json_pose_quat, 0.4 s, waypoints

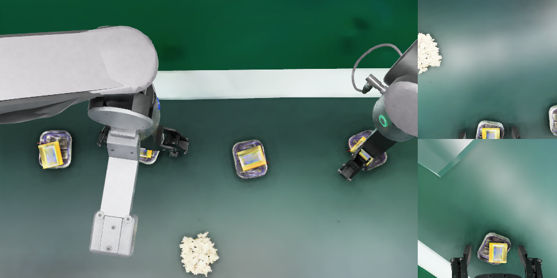R 338 -222 20, -1 0 -100, -71 70 1, 70. L 340 71 20, 0 0 -100, 13 99 0, 70. Camera 149 0 857, 23 -1 -97, 0 -100 1
{"right": {"position": [0.338, -0.222, 0.020], "rotation": [0.002, 0.385, -0.923, -0.002], "gripper": 0.070}, "left": {"position": [0.340, 0.071, 0.020], "rotation": [0.001, -0.064, -0.998, 0.001], "gripper": 0.070}}

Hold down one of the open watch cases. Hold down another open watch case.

{"right": {"position": [0.338, -0.223, 0.013], "rotation": [0.002, 0.382, -0.924, -0.002]}, "left": {"position": [0.341, 0.071, 0.012], "rotation": [0.000, -0.063, -0.998, -0.001]}}
